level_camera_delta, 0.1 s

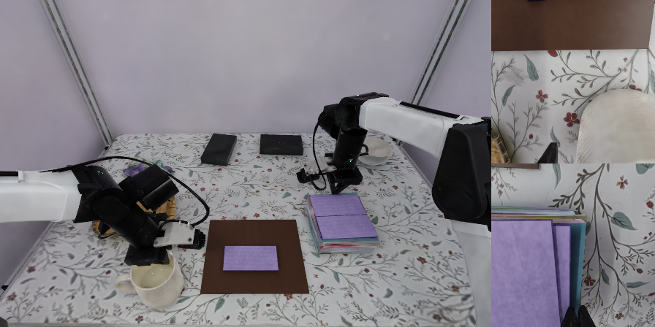R 236 499 481, 0 100 -1, -4 1 100, 0. L -185 516 304, 19 97 13, -1 14 -99, 27. Camera 578, -1 64 77, 100 1 0

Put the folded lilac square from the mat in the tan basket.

R500500500500500500500 L496487498499500500501
